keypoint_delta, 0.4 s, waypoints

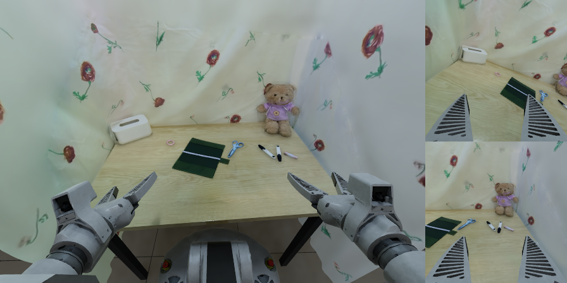R 290 399 329, 1 36 93, 100 -2 -1, 119. L -233 413 317, 0 39 92, 93 -34 14, 119. Base. Camera 578, 0 63 78, 100 1 0

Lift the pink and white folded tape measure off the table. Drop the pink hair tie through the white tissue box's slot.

R500500500 L500500500496501499504498501 B514485500
